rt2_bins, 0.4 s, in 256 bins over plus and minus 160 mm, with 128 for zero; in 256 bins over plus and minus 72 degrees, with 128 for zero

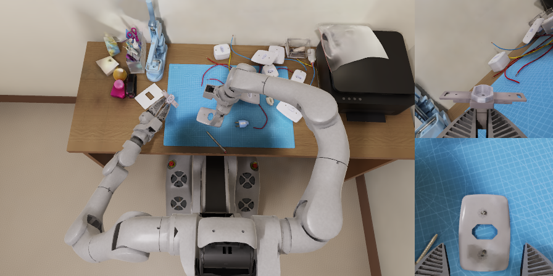R 534 1 60, 6 20 -98, 96 -28 0, 95. L 589 222 85, 88 -45 -16, -45 -68 -57, 12. Camera -15 55 1252, 34 -1 -94, 1 -100 2

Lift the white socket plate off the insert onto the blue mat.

0 126 124 134 128 129 128 51 128 128 128 128 128 128 255
